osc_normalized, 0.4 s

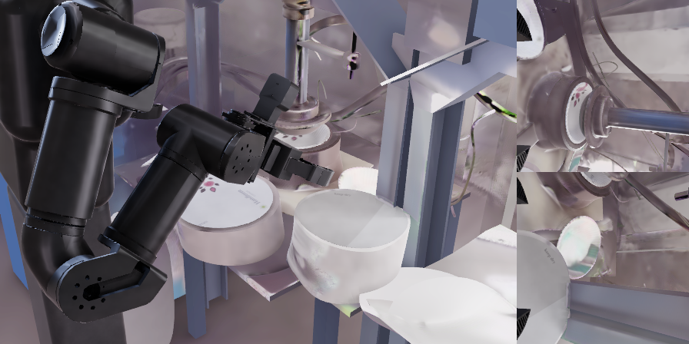R 374 -204 122, 83 17 -53, 19 -98 -2, 94. L 280 211 115, 94 -25 -24, -25 -97 4, 94. Camera -279 -1039 722, 47 73 -50, 84 -54 0

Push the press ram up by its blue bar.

[0.085, 0.289, 0.106, 0.070, -0.179, 0.149, -1.00, 0.255, -0.070, 0.039, -0.041, -0.080, -0.213, -1.00]
